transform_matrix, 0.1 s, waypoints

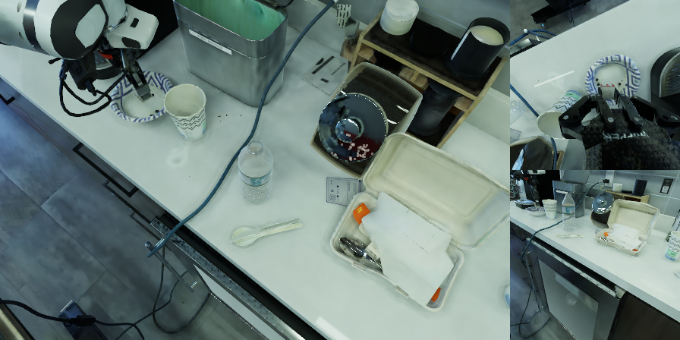R 629 197 79, 6 -3 -100, 31 95 -1, 30. Camera 390 -359 752, 34 31 -89, 66 -75 -1
matrix: -0.950 0.307 0.060 0.629 0.306 0.952 -0.026 0.197 -0.065 -0.007 -0.998 0.079; gripper: 0.030

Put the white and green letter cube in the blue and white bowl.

matrix: -0.936 0.346 0.061 0.644 0.345 0.938 -0.026 0.204 -0.066 -0.003 -0.998 0.059; gripper: 0.000
